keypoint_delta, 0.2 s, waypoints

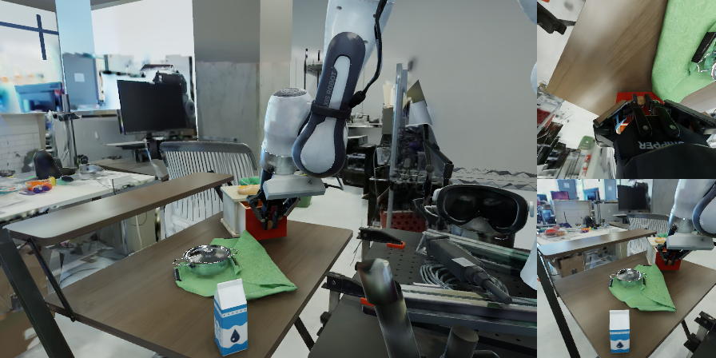R 3 297 843, -12 94 32, -94 0 -35, 24. Camera 356, 0 21 98, 100 0 0

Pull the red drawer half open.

R500498504477500493521500509
